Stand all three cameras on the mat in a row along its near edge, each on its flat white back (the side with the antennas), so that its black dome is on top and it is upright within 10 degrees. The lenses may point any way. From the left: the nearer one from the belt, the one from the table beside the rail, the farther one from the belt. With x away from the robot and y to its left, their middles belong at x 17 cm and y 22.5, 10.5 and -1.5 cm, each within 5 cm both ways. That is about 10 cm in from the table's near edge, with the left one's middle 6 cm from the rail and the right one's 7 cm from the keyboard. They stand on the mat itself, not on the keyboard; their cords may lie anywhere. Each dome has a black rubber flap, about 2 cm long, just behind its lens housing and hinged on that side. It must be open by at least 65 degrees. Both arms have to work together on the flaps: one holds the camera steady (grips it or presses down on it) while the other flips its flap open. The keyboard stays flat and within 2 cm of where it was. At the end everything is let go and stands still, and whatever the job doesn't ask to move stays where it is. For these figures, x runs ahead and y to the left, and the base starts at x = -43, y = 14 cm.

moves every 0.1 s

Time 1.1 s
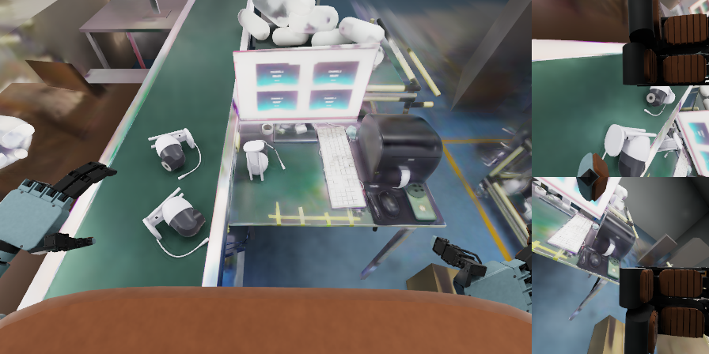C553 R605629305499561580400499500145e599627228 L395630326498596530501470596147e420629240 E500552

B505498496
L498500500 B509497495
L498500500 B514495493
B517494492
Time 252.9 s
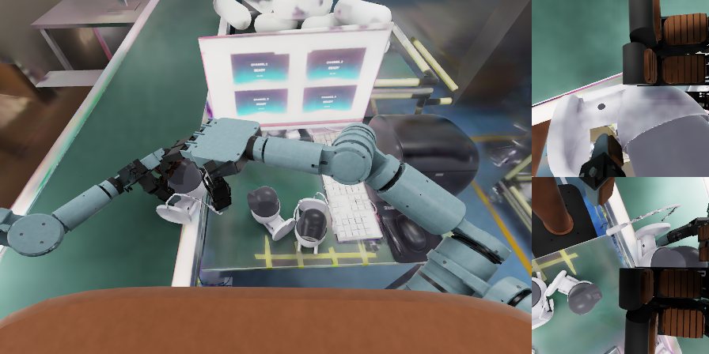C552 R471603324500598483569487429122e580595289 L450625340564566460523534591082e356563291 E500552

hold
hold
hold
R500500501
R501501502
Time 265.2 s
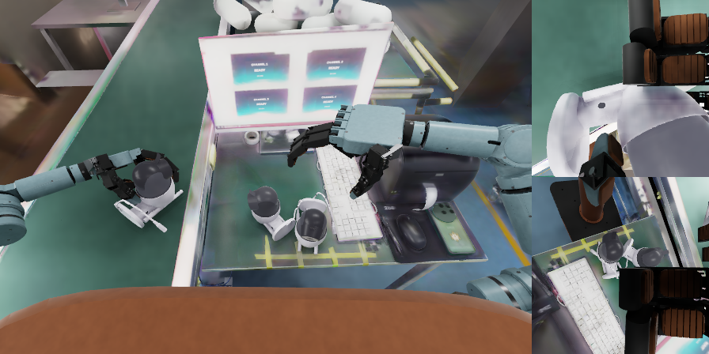C552 R535600330501599483569487428123e616608279 L429626338541569440551537578082e349555284 E500552

R513504501 L494501500501503501490
R513504502 L494501500501503501490
R511503502 L494502499
R510503502 L497502500
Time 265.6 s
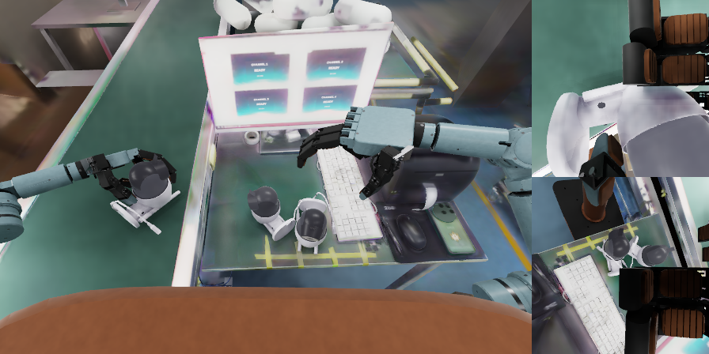C552 R540601331501599483569487428123e618609277 L427626338539570440553537576082e350556285 E500552

R510503501 L499503500
R509503501 L499503500500501500490
R508503501 L499503500
R508502501 L500502500
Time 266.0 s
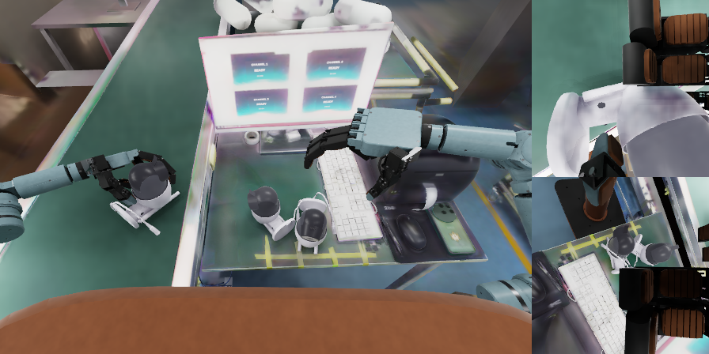C552 R544602331501599483568487428123e620609276 L426627338538570439554537576082e350556285 E500552

R507502501 L500502500
R506502501
R505501501 L499502500
R505501501
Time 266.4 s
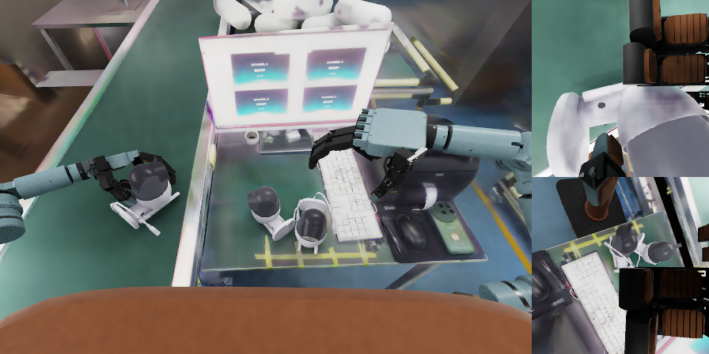C552 R547603332501599483568487428123e621609276 L426628338538570439554537576082e350557285 E500552

R505502501 L500502500
R504501501
R503501500
R503501500 L500501500
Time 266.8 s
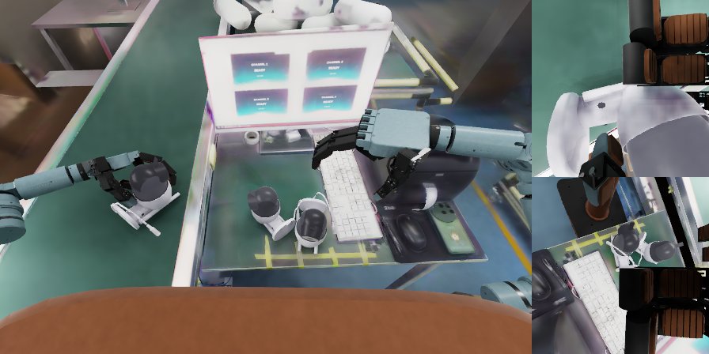C552 R548603332501599483568487428123e622609275 L426628338538570439554537576082e350557285 E500552

R503501500
R503501501 L499501500
R503501501
R502501500
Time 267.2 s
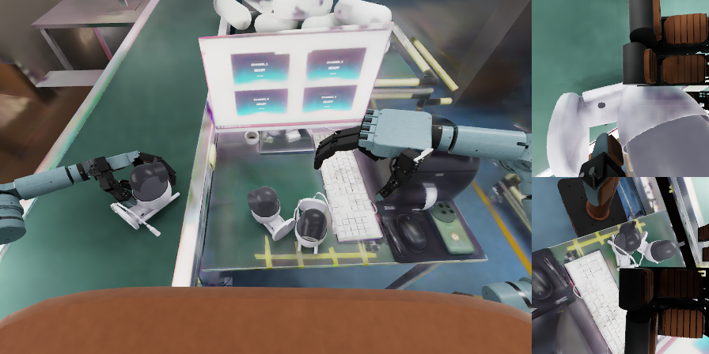C552 R549604332501599483568487428123e622609275 L426628338538570439554537576082e350557285 E500552

R502501500 L500501500
R502501500
R503501500 L500501500
R503501501 L500501500
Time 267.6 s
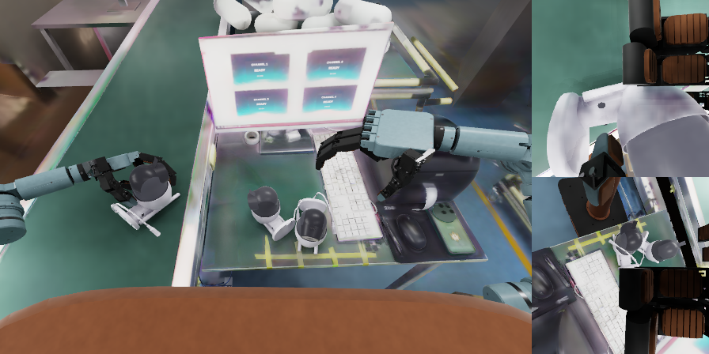C552 R550604332501599483568487428123e623609274 L426629338538570439554537576082e350557285 E500552

R502501501
R502500500 L500501500
R503500500 L500501500500501500490
R502501500
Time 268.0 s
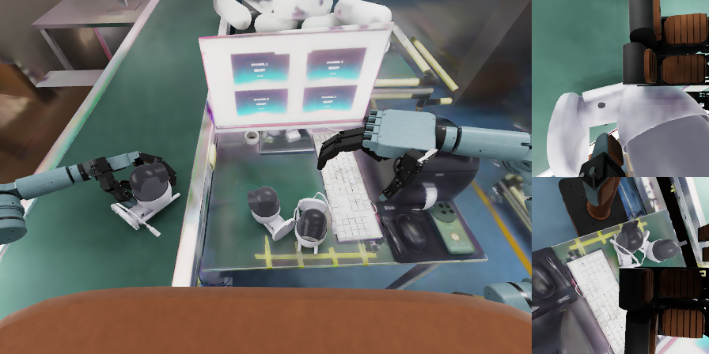C552 R551604332501599483568487428123e623609274 L426629338538570439554537576082e351557286 E500552

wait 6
L500501500
L500503499
L499503500
L500503500
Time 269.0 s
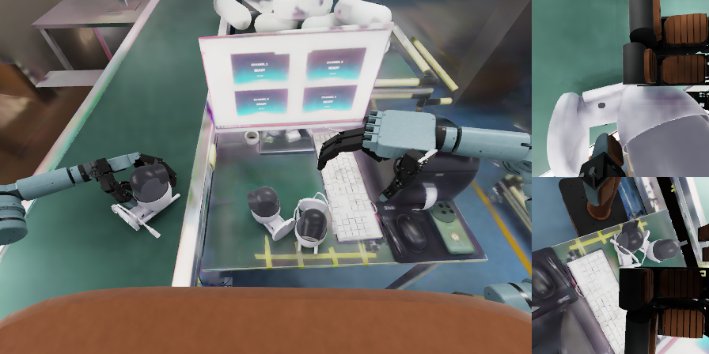C552 R551604332501599483568487428123e623609274 L426630338538570439554537576082e351558286 E500552

L500503500
L500502500
L500502500
L500502500
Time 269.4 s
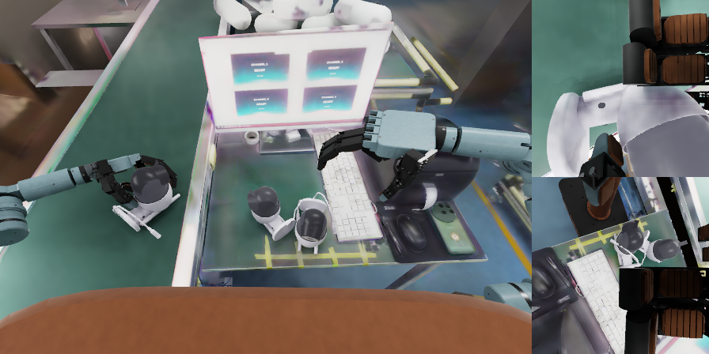C552 R551604332501599483568487428123e623609274 L426631338537570439554537575082e351559286 E500552

L500503500
L500503500
L500503499
L500503499
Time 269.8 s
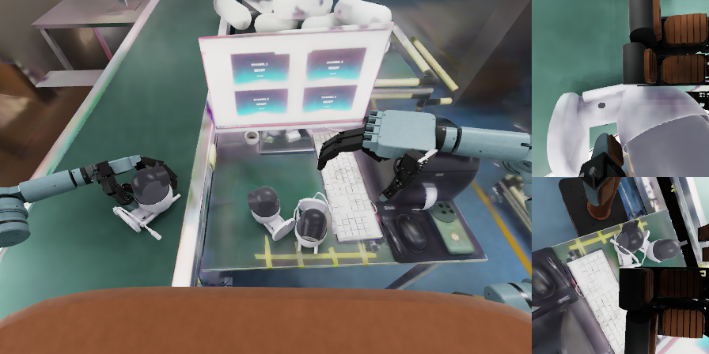C552 R551604332501599483568487428123e623609274 L426632338537570439554537575082e351559286 E500552

L500502500
L500502500
L500503500
L500503500
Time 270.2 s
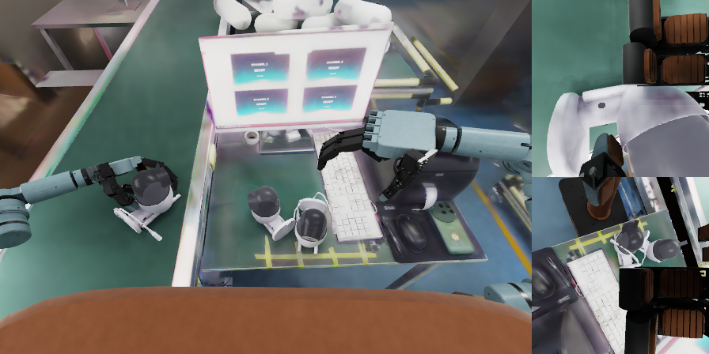C552 R551604332501599483568487428123e623609274 L426633337537570439554537575082e352560287 E500552

L500502500
L500502500
L500502500
L500503500
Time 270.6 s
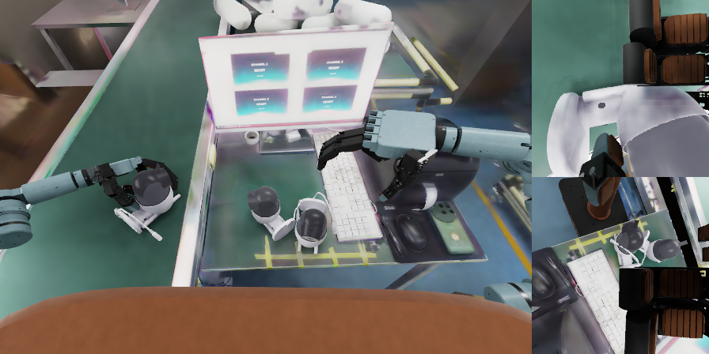C552 R551604332501599483568487428123e623609274 L426633337538570439555537575082e352561287 E500552

L500500500
L500500500
hold
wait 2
L500500500500500500525
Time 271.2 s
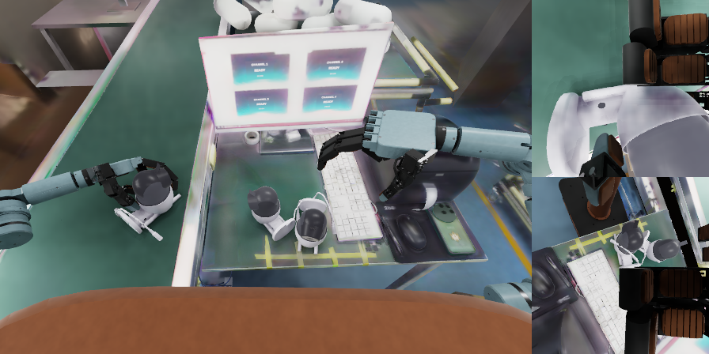C552 R551604332501599483568487428123e623609274 L426633338538569439555537575082e352561287 E500552

L499500499500500500525
L499500499500500500540
L499500500500500500529
L499500500500500500516
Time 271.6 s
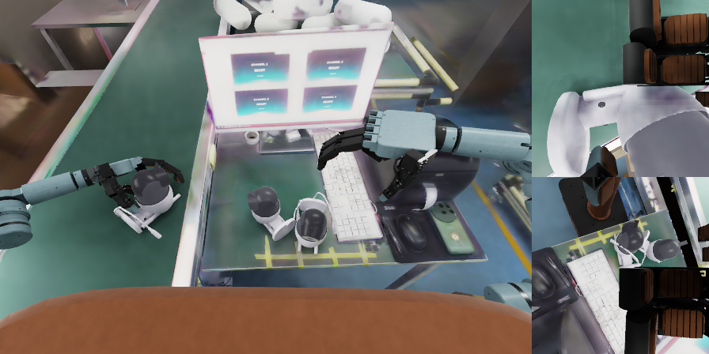C552 R551604332501599483568487428123e623609274 L426633338538570439554537575119e352561287 E500552

L499500500500500500505
L498497501
L497493504
L495489506
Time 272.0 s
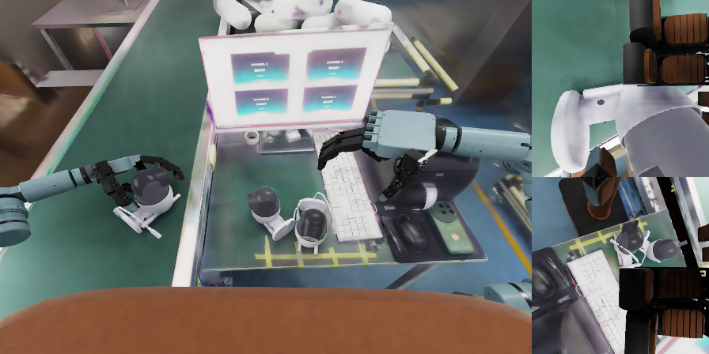C552 R551604332501599483568487428123e623609274 L425632338538569439555536575121e352560287 E500552

L494488506
L492484508
L490481510
L490479512
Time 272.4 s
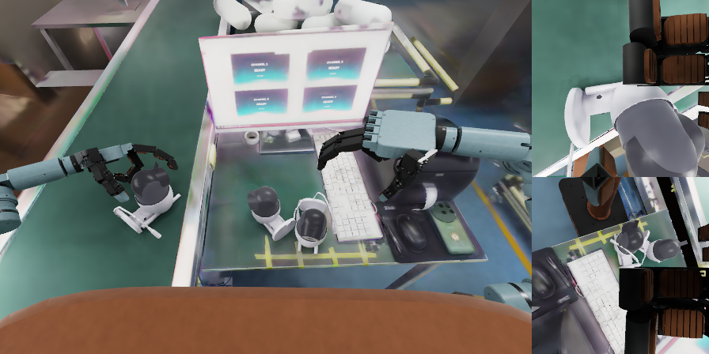C552 R551604332501599483568487428123e623609274 L422624342538569439555537575122e351555286 E500552

L491478514
L495487508
L498497502
hold
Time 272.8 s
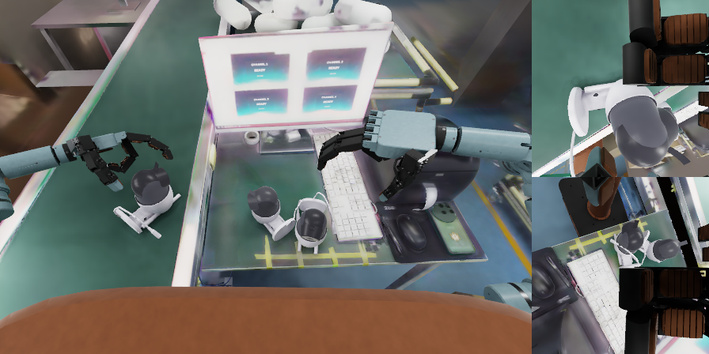C552 R551604332501599483568487428123e623609274 L420619345538570439554536576122e351553286 E500552

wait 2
L499478502500493500500
L498457503500486500500
L500462501500485502500
L502478499500485504500
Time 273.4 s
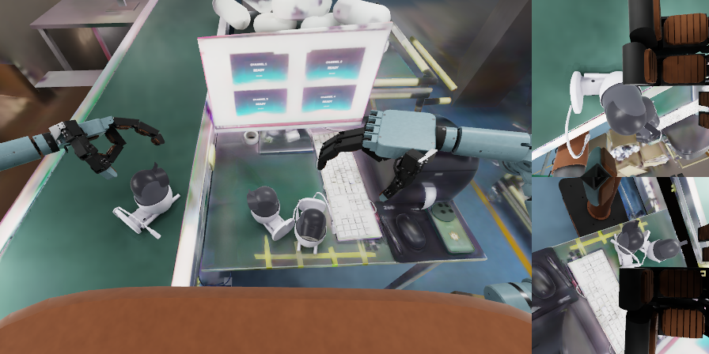C552 R551604332501599483568487428123e623609274 L419609346545571446540538583122e344543277 E500552

L505486496499484504500e486491476
L506490495499484505500e491492482
L507493493498484505500
L507492494498483505500
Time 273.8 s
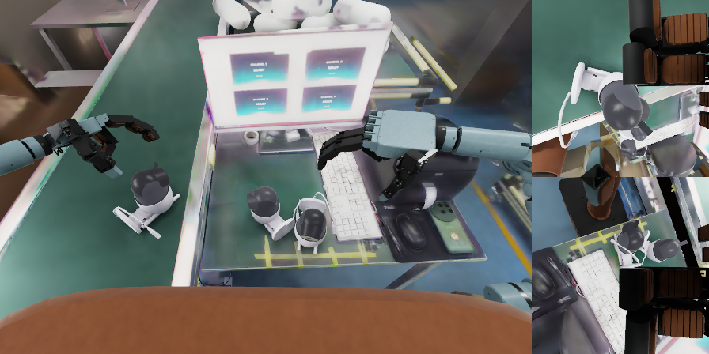C552 R551604332501599483568487428123e623609274 L420606345548577457516540590122e341539270 E500552

L507494494498483506495
L507496494498483506495
L507497495499484506500
L507498495499485506500
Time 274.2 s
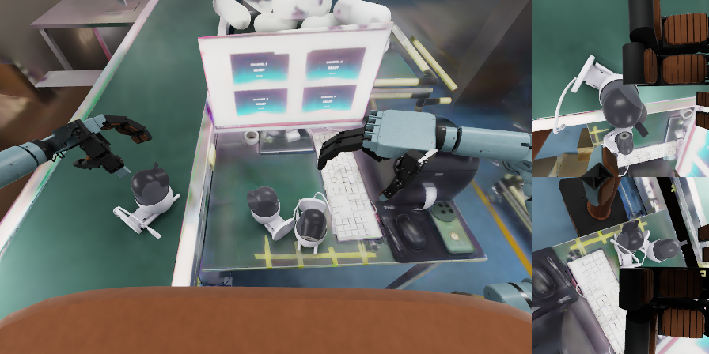C552 R551604332501599483568487428123e623609274 L422604343549582471484541590118e343540274 E500552

L508499495499486506500
L507500495500486507500
L508500495500485508500
L509500495499486508500
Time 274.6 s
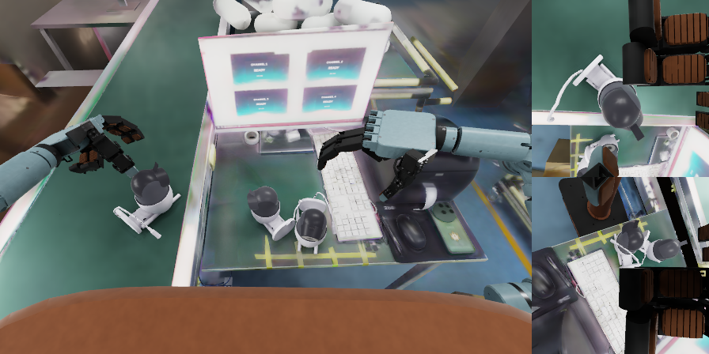C552 R551604332501599483568487428123e623609274 L423603342543588482462536585118e352546287 E500552

L510502494498485505494
R500498500 L509499495499485507494
L509500495498486507500
L509498495499486507500
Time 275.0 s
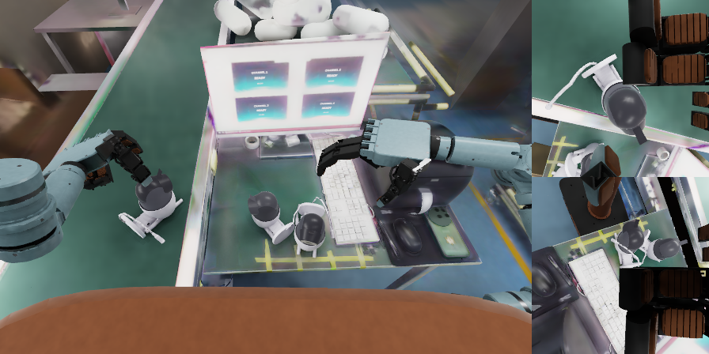C551 R549611332502599483568487428123e619612270 L423611340538592489440533573111e370562302 E500552

R500502499 L508499495499486507500
R500505500e496490489 L508500496499487506500
R500505500e494487488 L505498498499491504500
R500505500 L504499498499492503500
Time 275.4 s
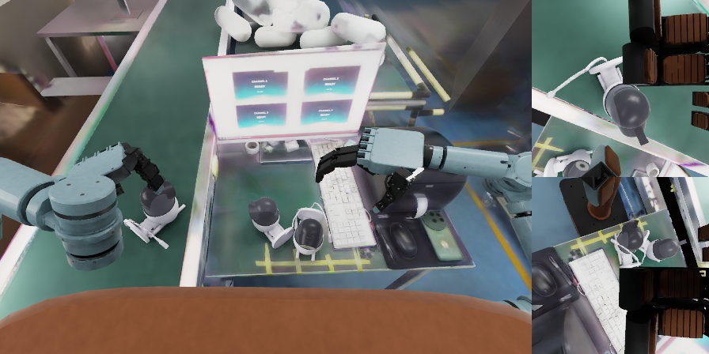C552 R549619333502599483568486428123e618616269 L425620339529595496423526559112e388574306 E500552

R500507499 L503500497499491504500
R500508499 L504501499498493504500
R500507500 L502499498500495503500
R500508499 L501498497501497501500
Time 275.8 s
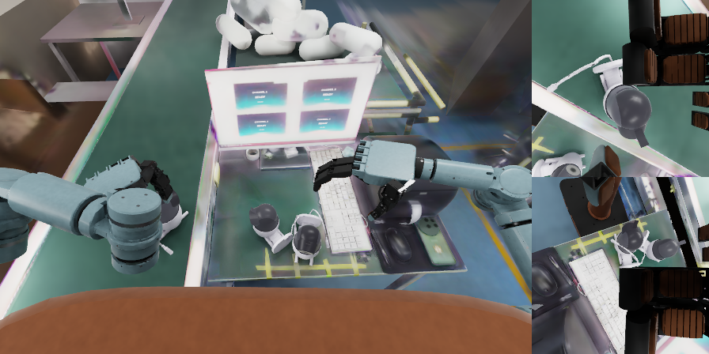C552 R551625333501599483566486426123e616617264 L428628342526597497419523554112e396579310 E500552

R500509499 L500499498500498501496
R500510499 L500501499
R500510500 L500502500500499501500
R500509500 L500502500
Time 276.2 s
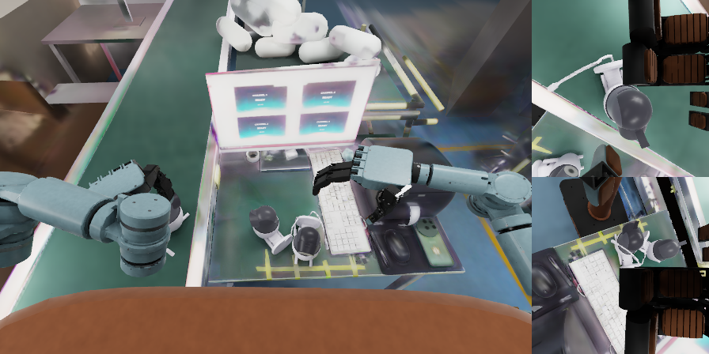C552 R550629332501599483568486428123e616618263 L427631339525597498417522551108e397581306 E500552

R500506500 L500502500500498501500
R500503500 L500502499
L501502499
L501502500500499501500
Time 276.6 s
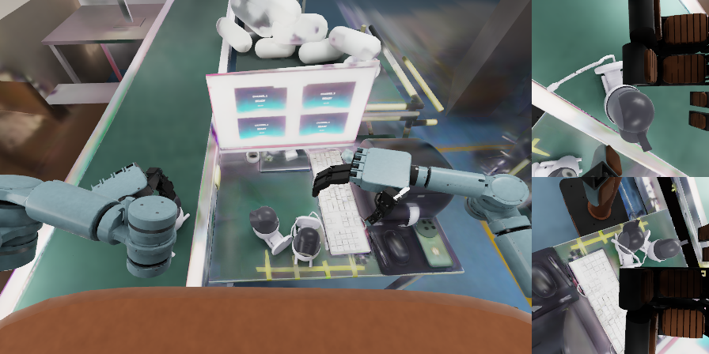C552 R549634333502598483568486428123e615621264 L427636339524597498416521549108e398585306 E500552

L500502500
L500502499501498500500
L500502499
L500501499499499501500
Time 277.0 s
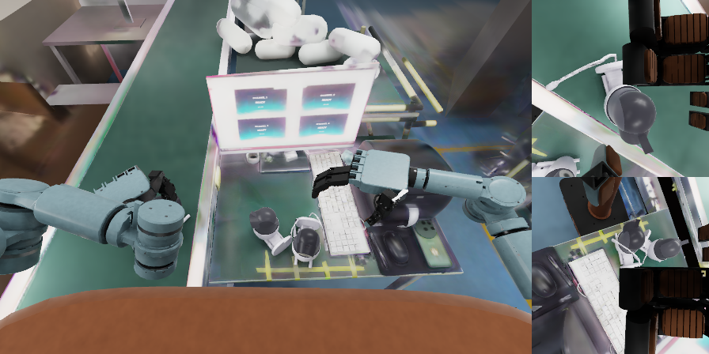C552 R549636334502599483568486428123e615622263 L427638339523597499415521548108e399587305 E500552

hold
hold
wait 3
L500506500
L501512500501501500500
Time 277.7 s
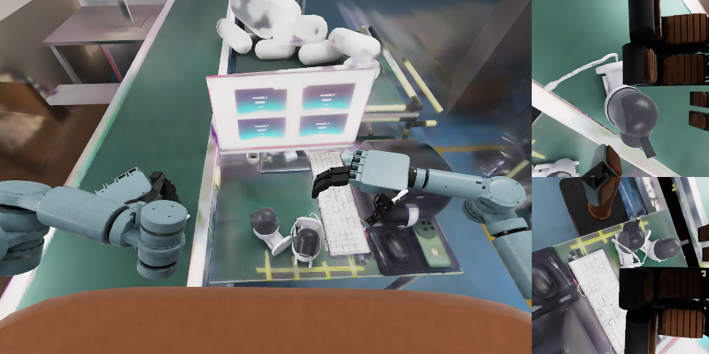C552 R549636334502599483568486428123e615622263 L427640339523597499414520547108e400588305 E500552

L501514499
L500513499500501501500e496517492
L500512499500502501500e495517491
L500508498
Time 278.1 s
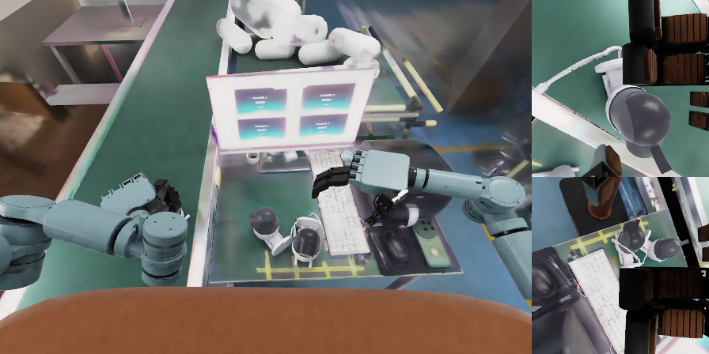C552 R549636334502599483568486428123e615622263 L427645339522598499415519549108e399594302 E500552

L500507499
L500508500
L500509500
L500508500
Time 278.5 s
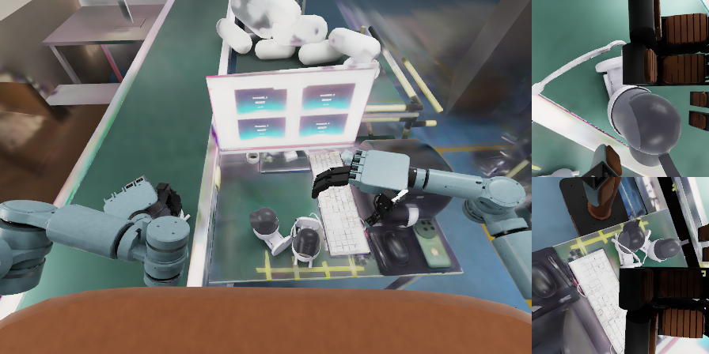C552 R549636334502599483568486428123e615622263 L427649339522598499415519550108e399596301 E500552

L500507499
L500506499
L500505500
L500504500
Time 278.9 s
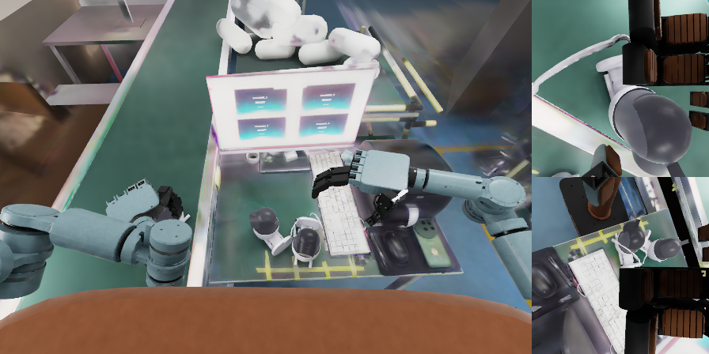C552 R549636334502599483568486428123e615622263 L427651339522598499415519550108e399597300 E500552

L500504500
L500504500
L500504500
L500504500
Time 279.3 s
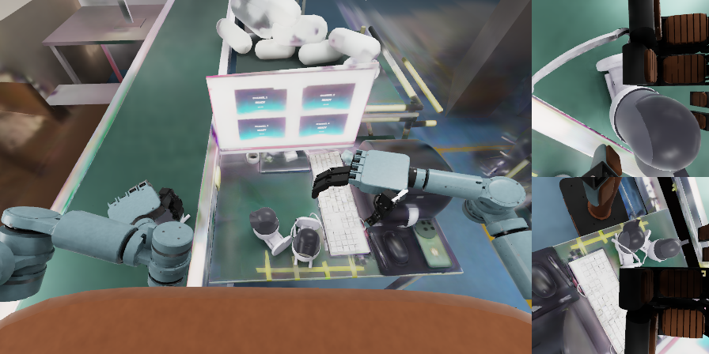C552 R549636334502599483568486428123e615622263 L427653339522598499415519550108e399598300 E500552

L500503500
L500502500
L500502500
L500502500
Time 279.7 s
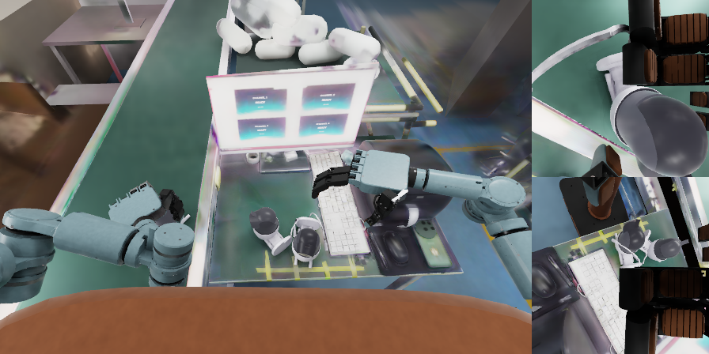C552 R549636334502599483568486428123e615622263 L427654339522598499415519550108e399599299 E500552

L500502500
hold
L500500501500500500478
L499500501500500500478
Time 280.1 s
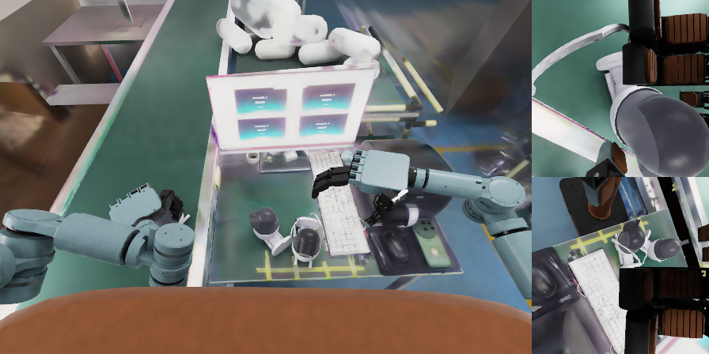C552 R549636334502599483568486428123e615622263 L427655339522598499415519550085e399599299 E500552

L498500501
L498500502
L499501502500500500480
L499501502500500500480
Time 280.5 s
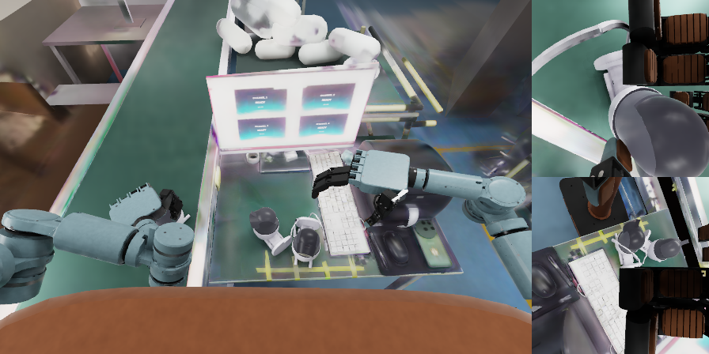C552 R549636334502599483568486428123e615622263 L427655339522598499415520550070e399599299 E500552

L498500502
L498500502
L499500501500500500460
L500500500500500500460
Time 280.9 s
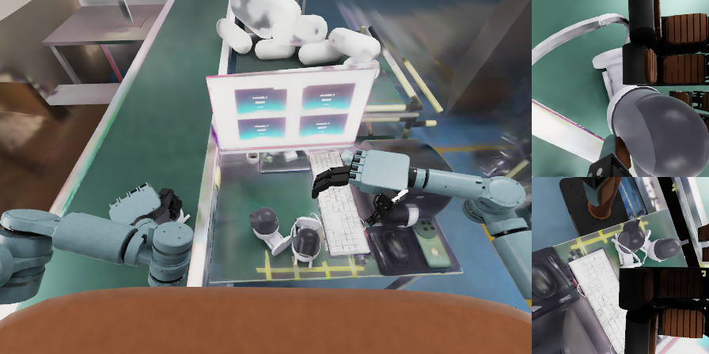C552 R549636334502599483568486428123e615622263 L426655340523597500416520550069e398599299 E500552

L500500500500500500460
L500499500500500500460
L500499500500500500460
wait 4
L500496500
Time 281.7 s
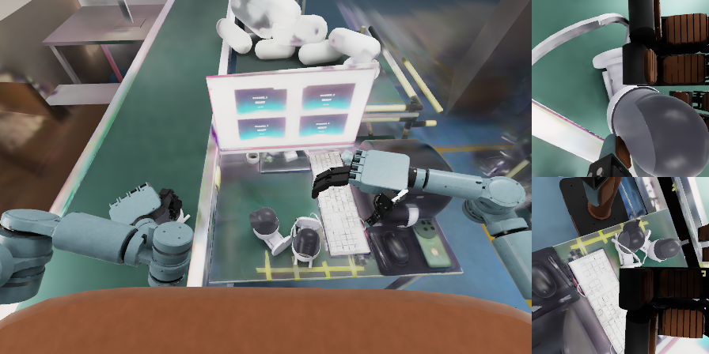C552 R549636334502599483568486428123e615622263 L426655340522598499415520550068e398599299 E500552

L500492500
L500490501
L500490501
L500494500
